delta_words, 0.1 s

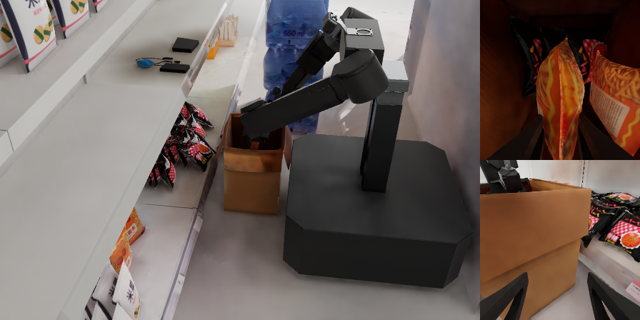R 111 1117 1960, -67 17 -72, -73 1 68, 64. L 58 1131 1733, -8 99 8, 99 9 -14, 31. Camera 1371, 0 56 83, 100 0 0

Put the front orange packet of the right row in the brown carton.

R right 0 tipaway 0 open 1 L down 2 tipaway 0 close 3
